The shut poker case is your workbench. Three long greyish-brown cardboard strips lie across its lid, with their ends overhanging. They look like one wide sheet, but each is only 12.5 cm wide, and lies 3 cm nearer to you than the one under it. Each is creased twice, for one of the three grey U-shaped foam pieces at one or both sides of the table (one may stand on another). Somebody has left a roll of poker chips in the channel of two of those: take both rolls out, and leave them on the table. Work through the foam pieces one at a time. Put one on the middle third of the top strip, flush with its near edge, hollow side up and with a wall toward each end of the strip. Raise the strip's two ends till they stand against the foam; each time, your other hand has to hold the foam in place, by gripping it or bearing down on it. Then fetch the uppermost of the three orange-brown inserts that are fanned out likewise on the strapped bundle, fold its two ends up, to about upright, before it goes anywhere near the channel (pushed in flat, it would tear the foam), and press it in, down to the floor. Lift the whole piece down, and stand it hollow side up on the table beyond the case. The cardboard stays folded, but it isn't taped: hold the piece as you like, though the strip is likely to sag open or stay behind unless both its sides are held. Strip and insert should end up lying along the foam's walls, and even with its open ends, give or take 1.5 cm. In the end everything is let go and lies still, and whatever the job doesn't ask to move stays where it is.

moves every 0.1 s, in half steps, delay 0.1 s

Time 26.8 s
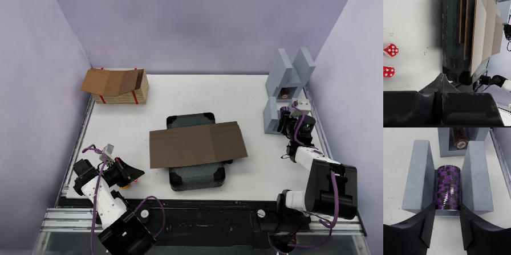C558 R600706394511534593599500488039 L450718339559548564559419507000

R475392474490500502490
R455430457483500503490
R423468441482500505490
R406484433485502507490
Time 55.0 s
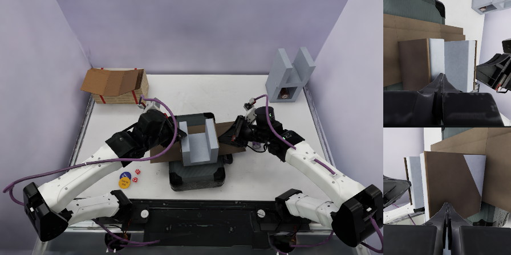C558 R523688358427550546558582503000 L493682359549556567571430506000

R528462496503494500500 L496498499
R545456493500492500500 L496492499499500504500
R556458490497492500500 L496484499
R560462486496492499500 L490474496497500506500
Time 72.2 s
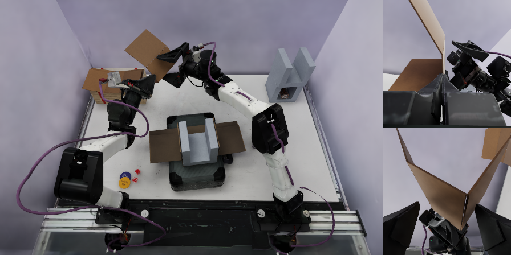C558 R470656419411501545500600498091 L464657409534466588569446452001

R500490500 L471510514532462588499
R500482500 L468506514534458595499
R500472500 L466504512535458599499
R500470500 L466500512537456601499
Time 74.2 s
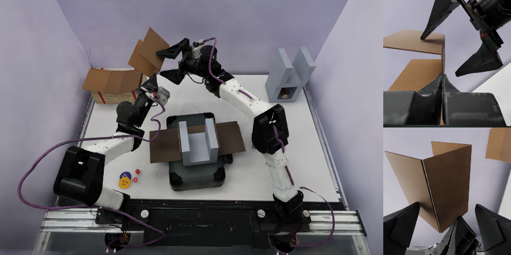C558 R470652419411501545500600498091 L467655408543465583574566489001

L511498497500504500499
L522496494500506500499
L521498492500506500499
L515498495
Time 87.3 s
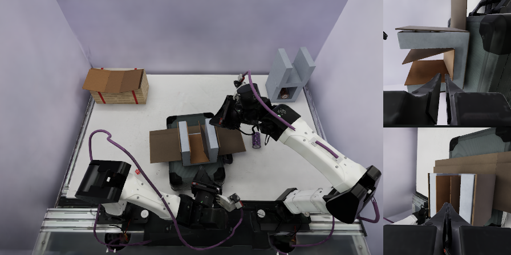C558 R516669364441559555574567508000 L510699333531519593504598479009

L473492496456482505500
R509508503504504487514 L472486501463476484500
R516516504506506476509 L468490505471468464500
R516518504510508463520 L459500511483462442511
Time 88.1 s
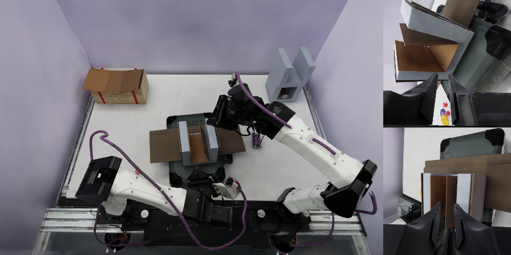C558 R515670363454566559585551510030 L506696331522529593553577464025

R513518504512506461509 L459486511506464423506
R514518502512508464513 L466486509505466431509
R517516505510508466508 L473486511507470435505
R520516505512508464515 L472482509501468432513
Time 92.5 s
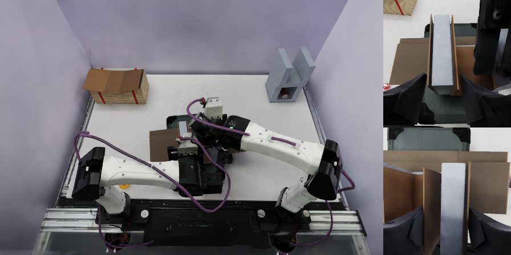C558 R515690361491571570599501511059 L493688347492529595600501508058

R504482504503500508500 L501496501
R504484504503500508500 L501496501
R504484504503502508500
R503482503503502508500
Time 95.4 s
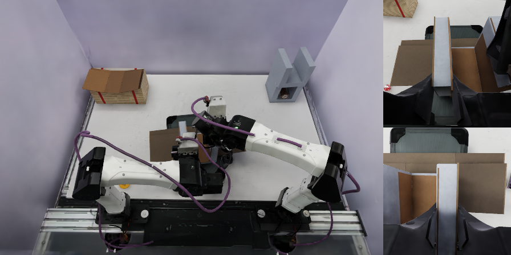C558 R516688361490570571599504511028 L493687347492528596600501508028

R511450535504490501490 L532452539503504500490
R514448555507488504490 L541452558506504500490
R523466574510488507490 L550468575506504503490
R529470583513486507490 L562476583507506501490
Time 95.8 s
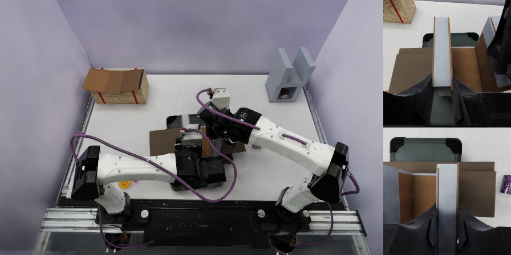C558 R521682369490569572599504510028 L497682355492526596600502508028

R539474592514486505490 L572480593508508500490
R547480599514486502490 L579488600510510498490
R558488607514488502490 L589494609511510497490
R565490611514488500490 L595498615511512497490
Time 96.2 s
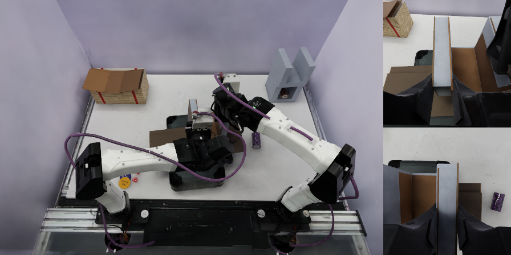C558 R529678383487564576599506511028 L506678369491520598600504508028

R567492616516490501490 L594496619513510495490
R563490620516490501490 L591492622513510498490
R559490624517490502490 L584494624513508501490
R554488626517490502490 L578496624513506501490
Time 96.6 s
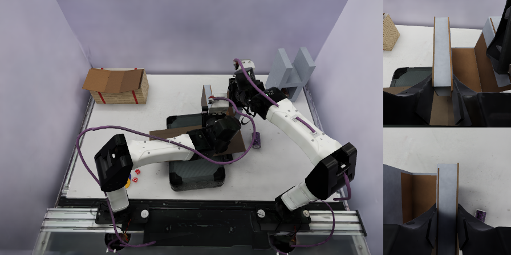C558 R543678400489560579599506510028 L520679387493515599600503506028

R552486629517490502490 L574496625511506503490
R552488629517490502490 L571500625511506503490
R552492629517490502490 L571506625510506504490
R553496627516490501490 L570512624510506504490
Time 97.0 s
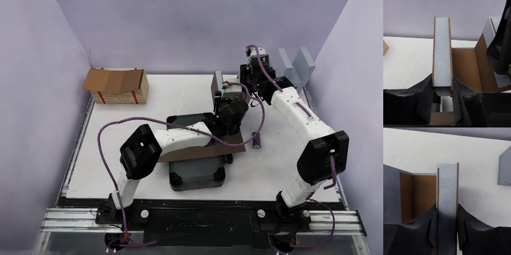C558 R554679419489556582599506509028 L531679405493509599600503507028

R549506620513492501490 L564526616506506503490
R544518611510494501490 L558540607500506500490
R528554587500494500490 L540572582491506497490
R516582567492496500490 L527600562483506498490
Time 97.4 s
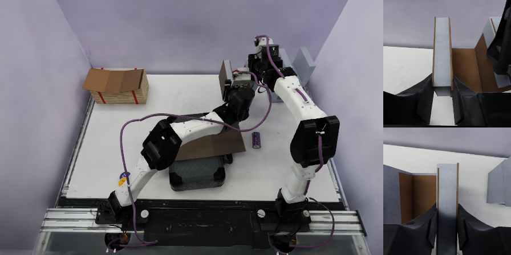C558 R564683436490554584599505509028 L540684422492507599600503507028

R501606542483496500490 L509620537476504496490
R497616530477496498490 L505626524470504497490
R498608517476496499490 L503616514469504495490
R499596513476496499490 L505602510469506495490
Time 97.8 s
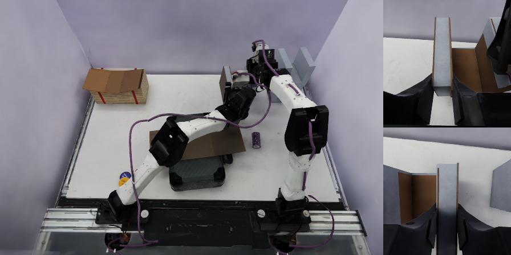C558 R564700440489563577599506509028 L541699427491517598600504508028

R499576510482496499490 L507582507476506494490
R497560511487496499490 L507564507483506492490
R500550508493496499490 L507554504489506495490
R500544506 L507548504493506496490
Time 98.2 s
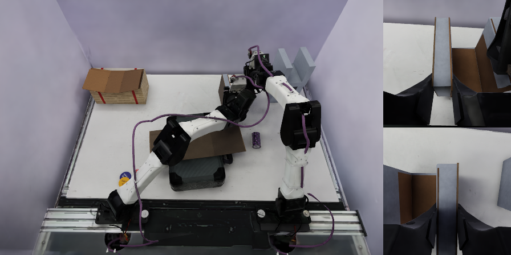C558 R564710441490569572599506509028 L541709427492525596600503508028

R500532506 L507538504494504497490
R500526506 L506532503496504496490
R500526506 L506530503496504496490
R500524506 L506530503496504496490
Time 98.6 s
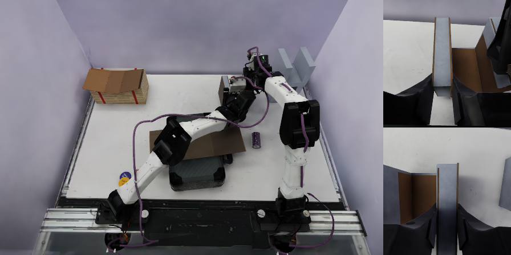C558 R564711441490569571599506509028 L541710427492526596600503508028

R499524504 L506528503496504496490
R499524504 L506528503496504496490
R499522504 L506526503496504496490
R499514504 L506520503496504496490
R499504504 L504510501
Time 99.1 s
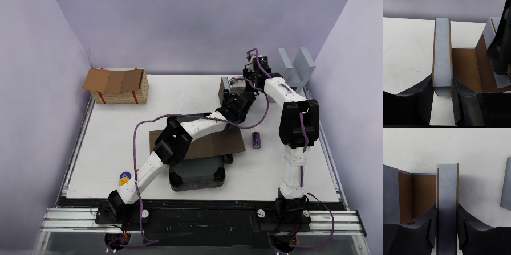C558 R564714441490570571599505509028 L541713427492527596600503508028

R500496503
R500496503
hold
hold
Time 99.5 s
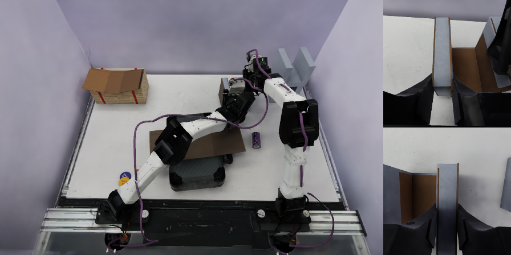C558 R564714441490570571599505509028 L541713428492527596600502507028

hold
hold
hold
R497498500
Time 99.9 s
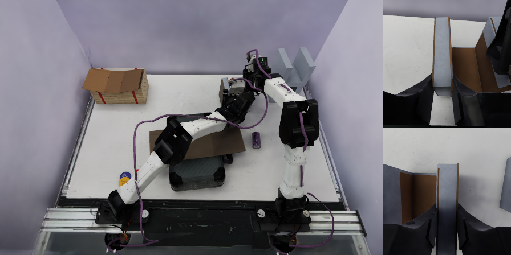C558 R564714441490570571599505510028 L541713428493527596600501507028

R497498500
hold
R497498500500500503523 L499498499500502503523
R497498500499500501523 L499498499500502503523
R497498500499502501520 L499498499500502503519
R501508490494504497500 L497478503
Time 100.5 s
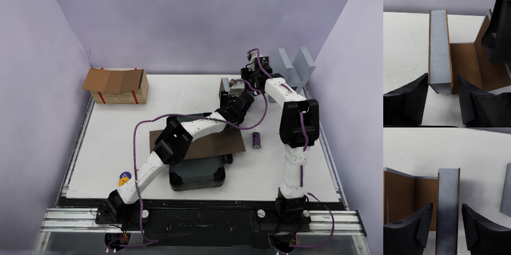C558 R564713443487567573599507511050 L542717427496531595600503503049

R501510487491504497500 L496470504507494498500
R504510487491504497500 L496472504507494498500
R504510487491504497500 L496472504507494498500
R506492473491504497500 L495458485506494500500
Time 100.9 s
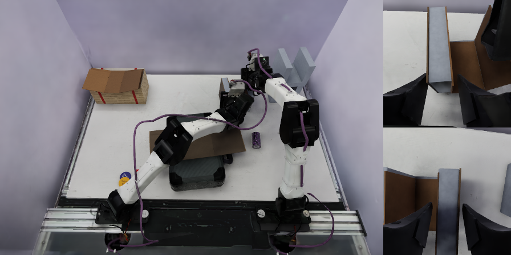C558 R564713442487568572599507511050 L541717427496530595600503504049

R509472462490504496500 L496446466504492498500
R510448454494502497500 L500434448504494498500
R509422450 L501428435
R507398457507502498500 L509428426503500497500
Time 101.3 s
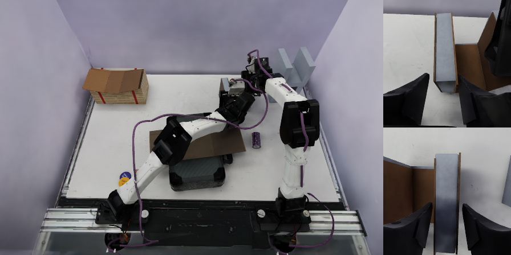C558 R565713438489573567599506510050 L540710424492528596600504507049

R505392463511502500500 L512436426501502496500
R504424473508502500500 L506464448
R502456480 L496488469
R501480487 L493506485
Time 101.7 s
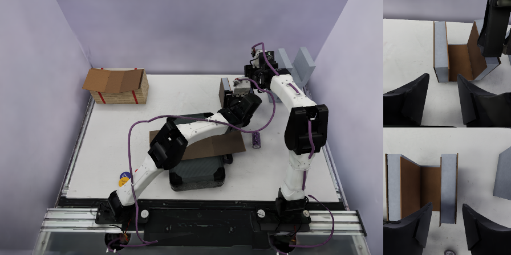C558 R565701434489570571599506510050 L544700415496526596600501504049

R501484490 L491516489
R501482493 L491514492
R501482493 L491512492
R500482494 L494508492
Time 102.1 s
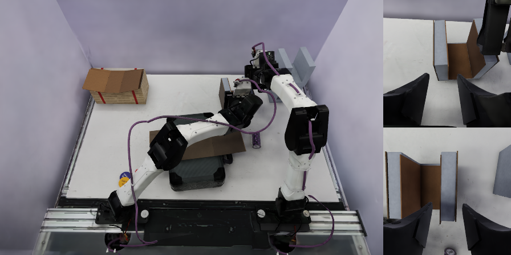C558 R566702434489571570599506509050 L543702415495528596600502505049

R501482496 L497500494
R500486497 L500492497
R498496496 L500488500
R497506497 L500490500
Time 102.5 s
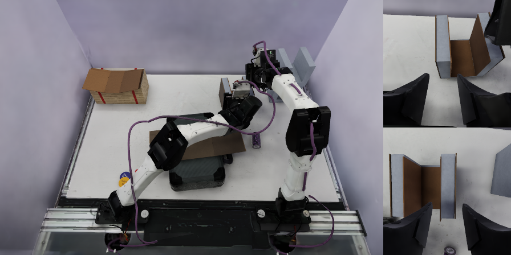C558 R566698433489569572599506509050 L542703414494528596600503506049

R499510499 L501492499
R499510499
R497508500
R497506500 L501504501
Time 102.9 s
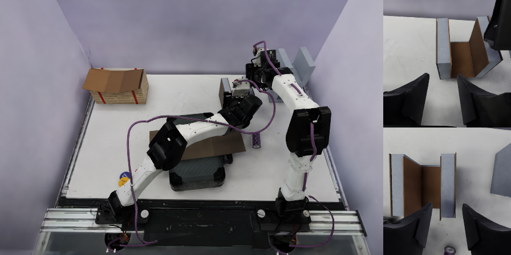C558 R566699433489569571599506509050 L542702414494528596600502506049

R497506500 L500504500
R499504501 L500504500
R499504501 L500504500
R499502501
hold
R499502501
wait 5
R515462481496498499500 L458506510486508500500
R531422461490496499500 L411512518472516504500
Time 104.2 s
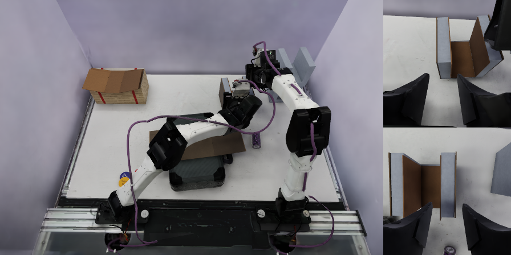C558 R566699433490570571599506509050 L542703414494529596600503505049

R550372462496494499500 L366508528462518505500
R563326471508494500500 L339486545460514501500
R583322488521494501500 L334482544462514500500
R596338495525494499500 L341498528459518503500
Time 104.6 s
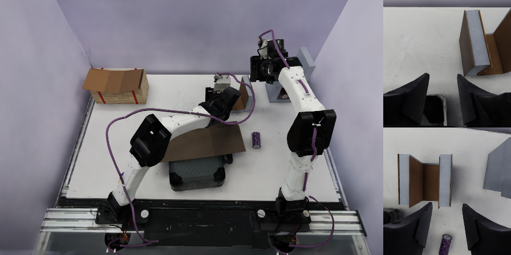C558 R572680431489568572599505510050 L517701420495543590600504503049

R612374510528492499500 L354520503456522503500
R622400525532492498500 L361530487453522500500
R638436540535492498500 L362532463452522496500
R650462554535492498500 L364526448453522491500
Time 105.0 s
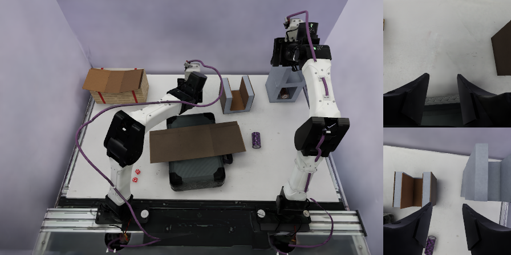C558 R592664433491557582600504509050 L491701421498559581600504499049

R657480564538492495500 L366524426454522484500
R660492569539492493500 L370522413456522480500
R639522551530496495509 L381524399457520473500
R615544532520498497509 L391526391458520471500
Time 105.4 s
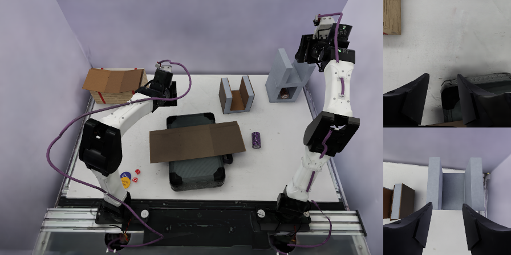C558 R618665441494546589600502506052 L466702411505572569600495497049

R567536517513496498506 L410528377461518463500
R531524513507492498500 L424528365462518459500
R507506515507490498500 L444528347465516450500
R502498513507492498500 L457522338467516444500
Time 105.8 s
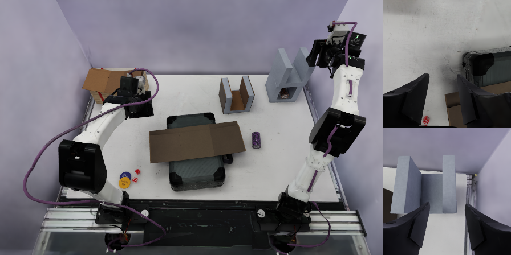C558 R626669441495543590600502505058 L448704393517579558598479499049

R503500511507494498500 L478520331474514437500
R505500510504494498500 L493514330480512428500
R506504508 L524510330491508417473
R507508504 L548502330502504405473
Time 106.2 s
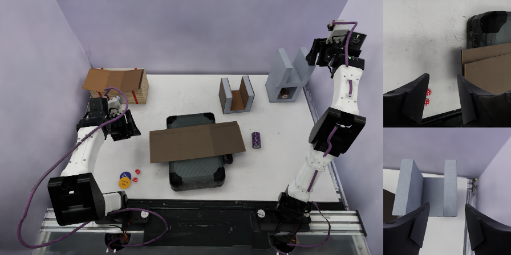C558 R626669442492541591600501508058 L439707369535576554589455506043

R506502503 L565504353514498406460
R503490500 L570500379523494409475
R503482497 L570534423517498433484
R503482497 L565566454504504452500
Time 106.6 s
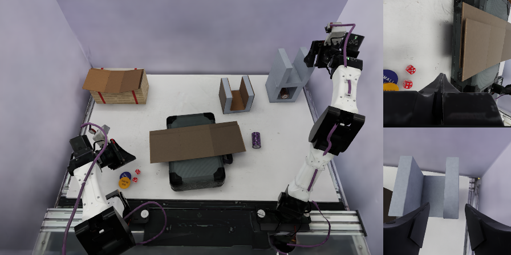C558 R625671443491542590600502509058 L443713348550556566568428509000

R503486497 L552550477499512469500
R501490496 L532518495502510477500
R501496496 L514482511507506484500
R501498496 L513478510507506484500
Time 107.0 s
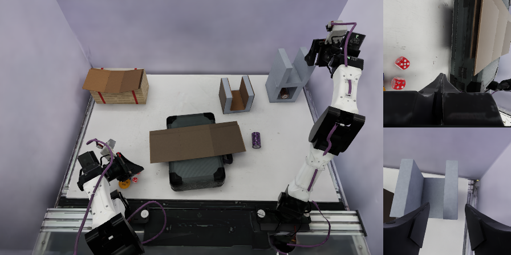C558 R626670443491541591600501509058 L448721345555553564564424508000

R500498494 L517480502502506483500
R498498496 L517482500501506482500
R498500496 L517484500500506483500
R498500496 L513486498501504487500
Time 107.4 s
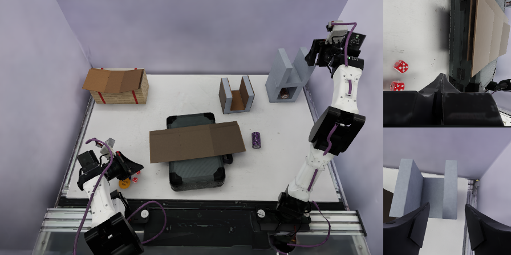C558 R626670443491541591600501509058 L449721346558551563561421507000

L508488500503504491500
L504490501
L501494501
hold
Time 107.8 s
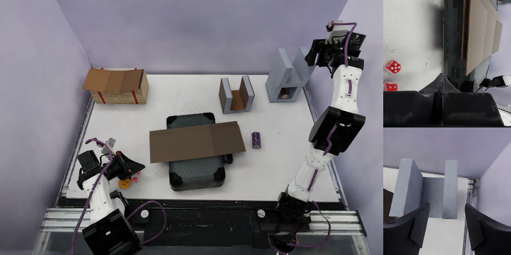C558 R626670443491541591600501509058 L450719345561548563558418506000

hold
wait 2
R503514514504504498500
R509532531508504497500
R511554541507504498500
